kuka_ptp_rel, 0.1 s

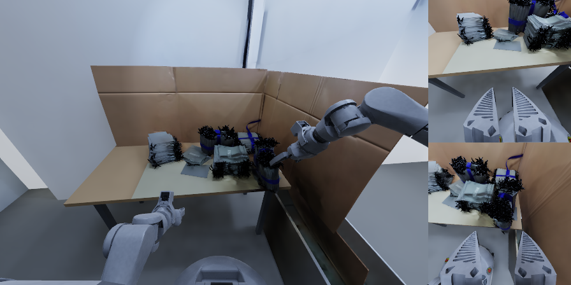R joints -25 -73 -37 -111 126 -64 -52, 437 -297 269, 51 9 -86, 17 -98 0, 119. L joints 95 -3 3 -137 1 69 3, 324 210 68, 68 1 -73, 2 -100 0, 49. Base. Camera -116 26 705, 86 1 -51, 1 -100 0

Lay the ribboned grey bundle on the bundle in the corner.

R: GRIP(118.7)
L: GRIP(49.7)
SET_base({forward 4.6, left 2.0, turn_left -0.15})
